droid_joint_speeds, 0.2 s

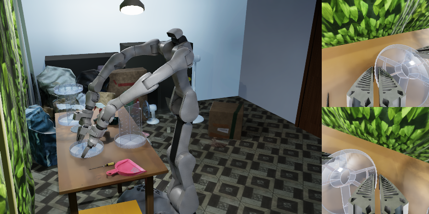R joints 10 -17 -134 -50 124 -25 -6, 545 -139 24, 39 14 -91, 33 -94 0, 16. L joints -1 20 114 -51 -107 23 6, 551 72 22, 44 -27 -86, -40 -91 8, 17. Base. Camera 770 1783 957, -39 -86 -34, -91 41 0

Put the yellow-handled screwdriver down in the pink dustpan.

[0.00, 0.00, 0.00, 0.00, 0.00, 0.00, 0.00, 0.85, -0.12, 0.18, -0.02, -0.38, -0.07, 0.02, 0.18, 0.85, 0.000, 0.000, 0.00]
